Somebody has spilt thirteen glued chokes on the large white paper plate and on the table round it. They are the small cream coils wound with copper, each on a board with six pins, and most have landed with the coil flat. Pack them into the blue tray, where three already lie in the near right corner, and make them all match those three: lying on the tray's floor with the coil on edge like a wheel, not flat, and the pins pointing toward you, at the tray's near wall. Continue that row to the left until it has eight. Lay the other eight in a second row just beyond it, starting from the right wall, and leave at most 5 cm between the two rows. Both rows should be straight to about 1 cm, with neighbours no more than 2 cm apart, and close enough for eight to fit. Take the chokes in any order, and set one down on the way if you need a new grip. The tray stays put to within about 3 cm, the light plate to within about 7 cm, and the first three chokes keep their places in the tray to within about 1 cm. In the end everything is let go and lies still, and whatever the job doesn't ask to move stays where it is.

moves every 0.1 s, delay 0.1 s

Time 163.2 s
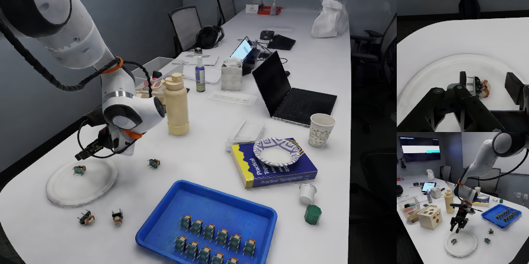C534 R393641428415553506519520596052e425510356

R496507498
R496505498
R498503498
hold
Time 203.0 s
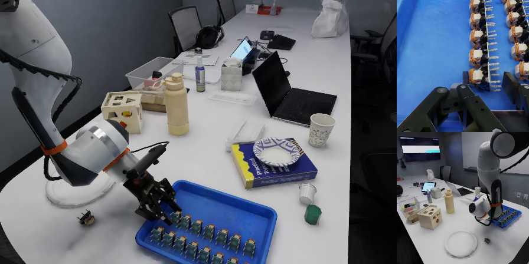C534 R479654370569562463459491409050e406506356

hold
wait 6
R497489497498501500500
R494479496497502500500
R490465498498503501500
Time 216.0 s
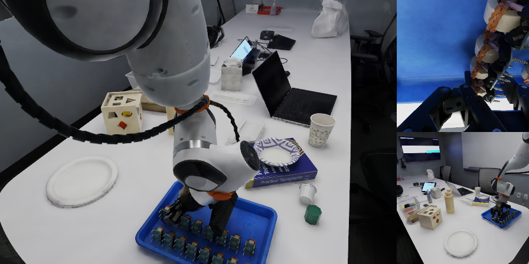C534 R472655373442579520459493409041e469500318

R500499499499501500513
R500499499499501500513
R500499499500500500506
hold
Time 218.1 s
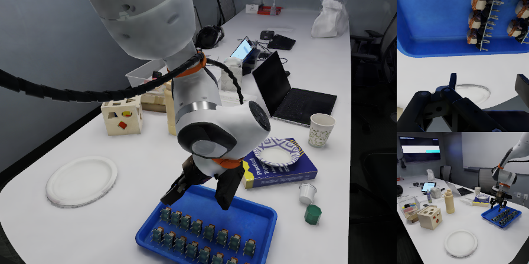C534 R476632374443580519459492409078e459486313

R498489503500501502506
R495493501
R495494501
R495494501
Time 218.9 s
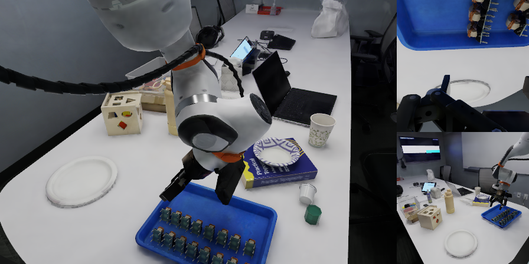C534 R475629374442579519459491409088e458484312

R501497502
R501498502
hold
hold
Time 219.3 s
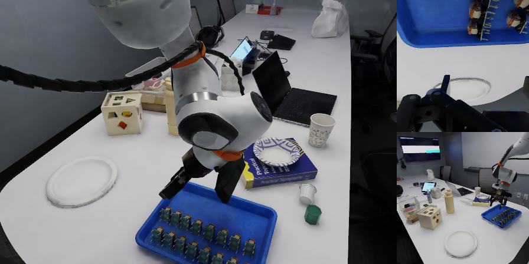C534 R476628375442579519458491410088e457484312

hold
hold
hold
hold
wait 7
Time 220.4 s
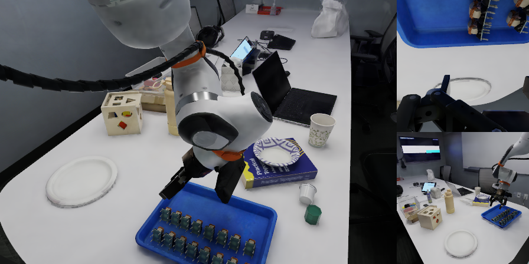C534 R476628375442579519458491410088e457483312

hold
hold
hold
hold
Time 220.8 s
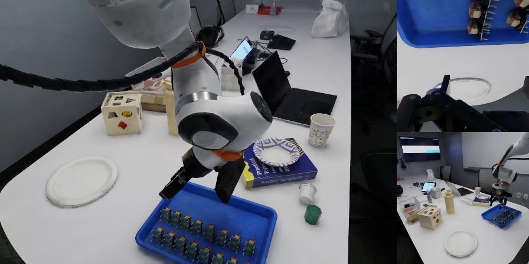C534 R476628375442579519458491410088e457483312

done
